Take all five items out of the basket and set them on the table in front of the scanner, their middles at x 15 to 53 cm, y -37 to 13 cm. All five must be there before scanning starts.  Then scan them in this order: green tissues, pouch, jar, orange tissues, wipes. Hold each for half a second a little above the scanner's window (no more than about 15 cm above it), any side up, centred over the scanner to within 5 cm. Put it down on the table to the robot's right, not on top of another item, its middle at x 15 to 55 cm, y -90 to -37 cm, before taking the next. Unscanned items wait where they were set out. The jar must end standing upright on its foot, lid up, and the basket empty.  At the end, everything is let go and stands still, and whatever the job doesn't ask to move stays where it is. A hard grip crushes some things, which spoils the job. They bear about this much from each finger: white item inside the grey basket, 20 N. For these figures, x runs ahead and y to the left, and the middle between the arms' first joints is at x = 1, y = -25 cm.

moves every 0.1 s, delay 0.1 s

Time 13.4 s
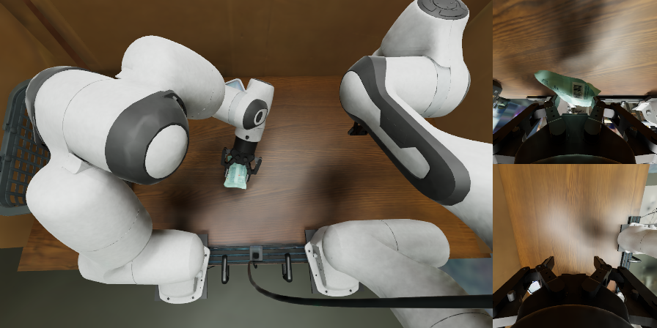C571 R571647332500600503502503400085e575565212 L492707305475571434596510474063e456570287

L505544495497500500490
L503530500
L503520502
L503510501
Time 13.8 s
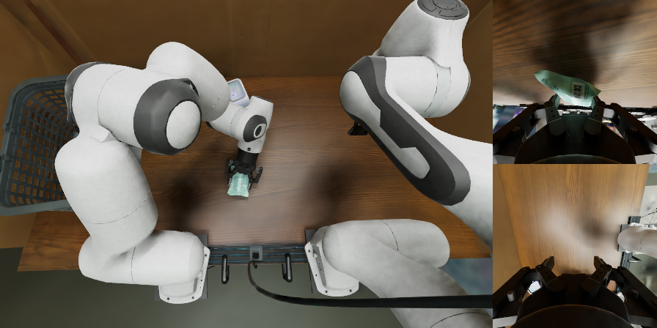C571 R571647332500600503502503400085e575565212 L493721302475569432596509475062e458578298

L503504500
L502500499499502501523
L502498499500502501523
L501498499500502501523
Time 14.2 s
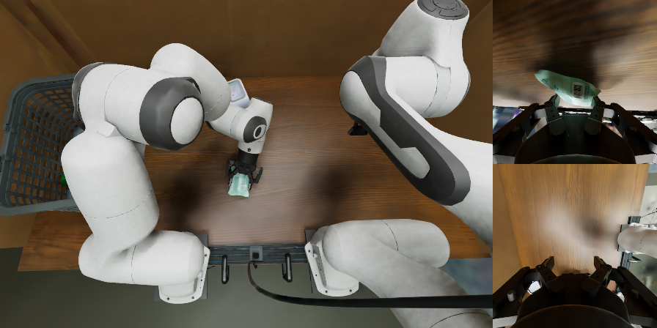C571 R571647332500600503502503400085e575565212 L493724303476569432596509475066e458580301

L501498499499502501515
L500498499499501501507
L500498499
L499497498
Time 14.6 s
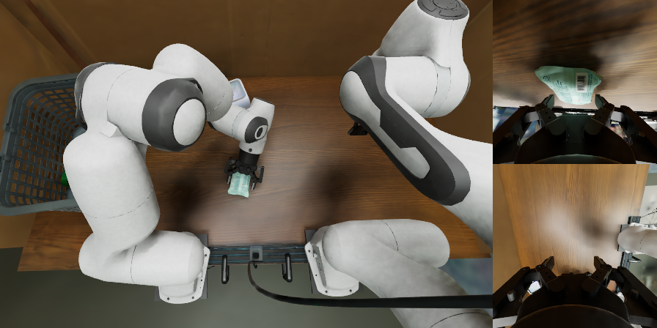C571 R571647332500600503502503400085e575565212 L494724303475569433596510474085e459580300

L499497498
L499497499
L499498499
hold
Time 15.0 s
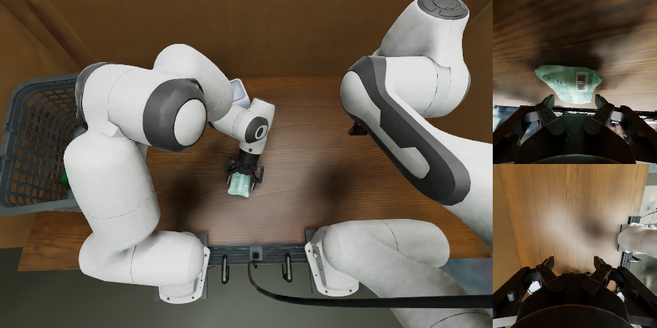C571 R571647332500600503502503400085e575565212 L493723302474569432596510473085e459580300

hold
hold
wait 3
L503493506
L506487512
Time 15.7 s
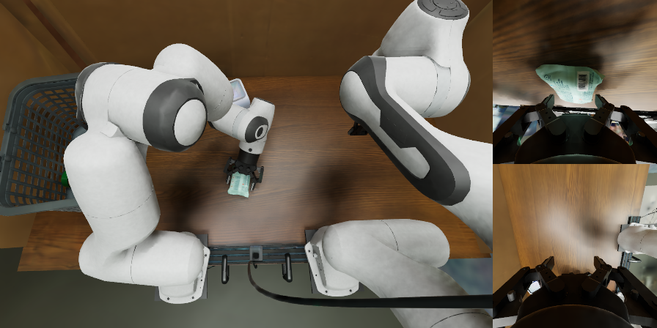C571 R571647332500600503502503400085e575565212 L493723302474568432596510473085e459580300

L506469523501502498500
L505452531501504496500
L492431530503510492500
L480416525505514489500
